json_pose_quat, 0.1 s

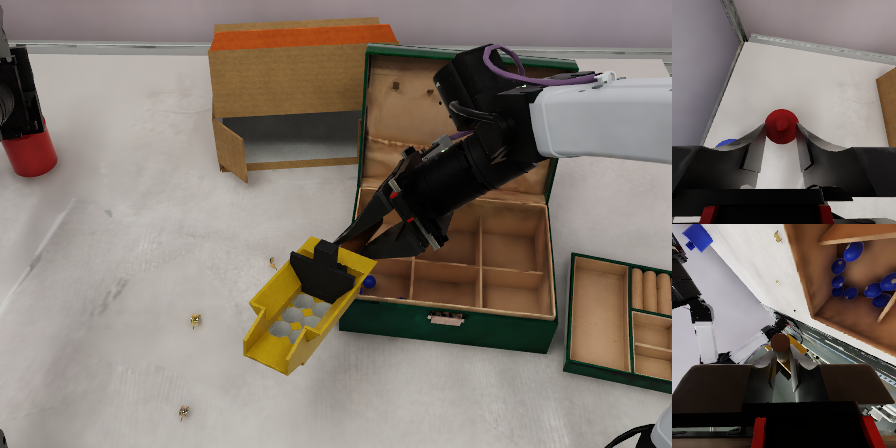R 242 -20 132, -5 78 -62, -46 -57 -68, 18. L 491 404 97, 89 18 -41, 20 -98 0, 43. Camera -246 -5 699, 67 0 -74, 1 -100 1
{"right": {"position": [0.242, -0.020, 0.132], "rotation": [0.415, -0.879, 0.201, 0.125], "gripper": 0.018}, "left": {"position": [0.491, 0.404, 0.097], "rotation": [0.053, -0.835, -0.085, -0.540], "gripper": 0.043}}

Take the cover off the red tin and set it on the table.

{"right": {"gripper": 0.005}, "left": {"position": [0.507, 0.406, 0.101], "rotation": [0.055, -0.821, -0.084, -0.563], "gripper": 0.044}}
